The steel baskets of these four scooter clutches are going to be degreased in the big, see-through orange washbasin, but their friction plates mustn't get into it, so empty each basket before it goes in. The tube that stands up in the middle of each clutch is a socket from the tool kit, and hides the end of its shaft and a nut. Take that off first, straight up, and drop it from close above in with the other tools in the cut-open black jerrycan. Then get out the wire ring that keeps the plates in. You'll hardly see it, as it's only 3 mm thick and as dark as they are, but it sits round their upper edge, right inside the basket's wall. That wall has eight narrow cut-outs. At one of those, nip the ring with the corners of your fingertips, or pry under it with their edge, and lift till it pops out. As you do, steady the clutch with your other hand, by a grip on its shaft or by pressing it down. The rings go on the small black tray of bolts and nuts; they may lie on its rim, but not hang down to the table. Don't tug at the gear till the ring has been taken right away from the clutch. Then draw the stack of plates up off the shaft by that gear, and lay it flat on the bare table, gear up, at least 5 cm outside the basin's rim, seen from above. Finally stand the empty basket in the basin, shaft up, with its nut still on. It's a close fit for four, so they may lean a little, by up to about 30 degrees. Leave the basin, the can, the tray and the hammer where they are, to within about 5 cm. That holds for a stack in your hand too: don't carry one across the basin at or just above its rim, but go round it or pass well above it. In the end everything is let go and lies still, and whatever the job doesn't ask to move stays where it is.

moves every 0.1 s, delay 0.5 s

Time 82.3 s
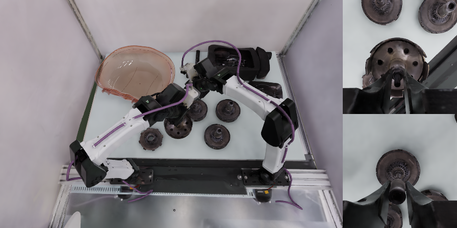C563 R518706378455581537563499578025 L502692347545580539568497427017

R500502500 L509484506505501493490
R500502500 L505491503503501496490
R500502500 L502495501502501497490
R500502500 L501496500
R500502500 L501496500
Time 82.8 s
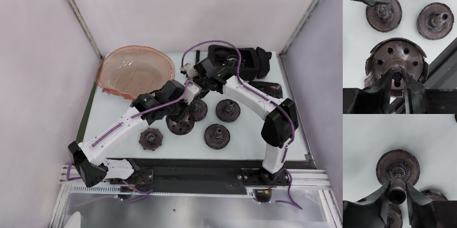C563 R518706378455581537563499578025 L504685349550575543568497427017

R500502500 L500497500
R500502500
R500502500
L499502501
L499503501
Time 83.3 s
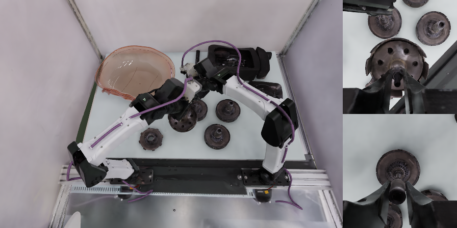C563 R518706378455581537563499578025 L506682350553572545567497426017

L499503501
L500503500
L500503500
L500503500
L500503500
L500503500
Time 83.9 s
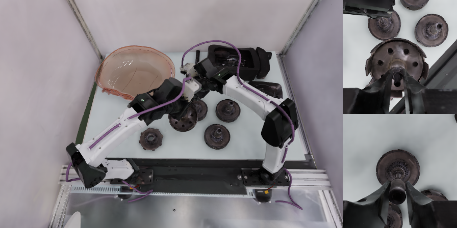C563 R518706378455581537563499578025 L506681350554571545567496426017

L500503500
L500503500
L500503500
L499507500
L499510500
L499521499
L498527499
L498534499
L499536499
L500537500
L501536501503499498490
L503535502503499497490
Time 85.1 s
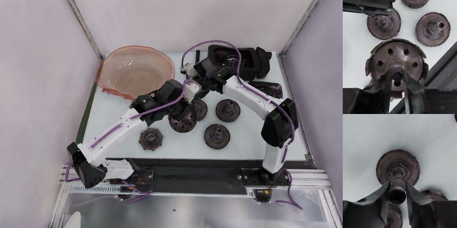C563 R518706378455581537563499578025 L506685350554572545567496426016

L504534503503499497490
L505532503503500496490
L505529503503500496490
L505520503503500497490
L505516504502500497490
